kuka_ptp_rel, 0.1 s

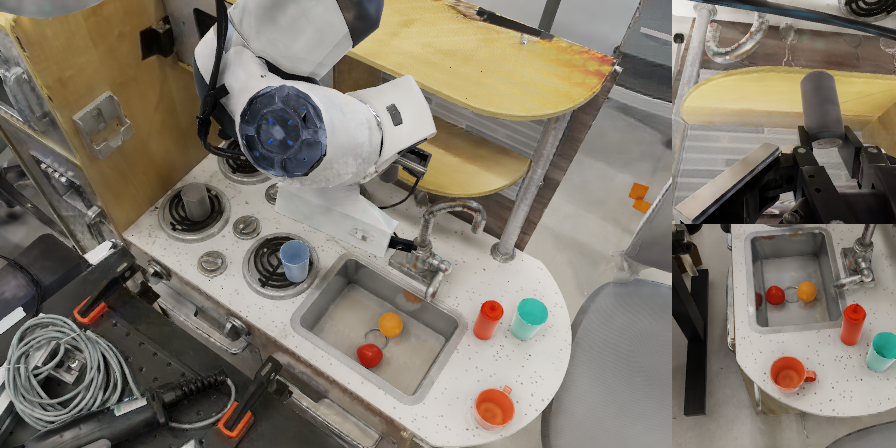R joints 12 20 -18 -123 111 165 -119, 644 -95 327, 67 12 -74, -17 98 0, 27. Camera 189 -356 896, 46 35 -82, 61 -79 0

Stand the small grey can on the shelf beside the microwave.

PTP_REL {A1 -0.04, A2 1.65, A3 0.41, A4 2.09, A5 -1.50, A6 0.30, A7 2.12}
GRIP(0.5)
